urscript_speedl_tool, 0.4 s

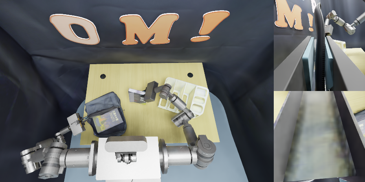R 48 1123 449, -56 82 14, -25 -1 -97, 29. L -378 1114 249, 87 -30 40, 45 14 -88, 10. Camera 1334, 0 92 39, 100 0 0

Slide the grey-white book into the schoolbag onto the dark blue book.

speedl(in_tool([-0.027, 0.014, -0.068, -0.06, 0.01, 0.15]), a=5) # right
rq_move(186) # right
speedl(in_tool([0.000, 0.000, 0.000, 0.00, 0.00, 0.00]), a=5) # left
rq_move(242) # left
